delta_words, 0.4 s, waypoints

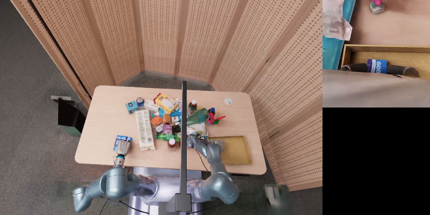R 417 1292 457, -5 76 64, 100 0 8, 32, tips -26 95 111, -45 126 133, -46 75 91, -54 66 72, -70 68 55. L -247 1254 393, 4 98 19, 17 -20 96, 51, tips -3 88 124, 12 133 140, 18 75 88, 38 80 89, 57 85 83. Camera 1308, 0 86 51, 100 -1 0

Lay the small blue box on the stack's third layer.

R left 3 up 38 away 1 tipaway 3 ccw 1 tipleft 1 close 20t500500500r500500500 L right 10 up 79 away 23 tipnear 11 ccw 4 tipright 7 open 7t500500500i500499500m500500500r500500500l500500500
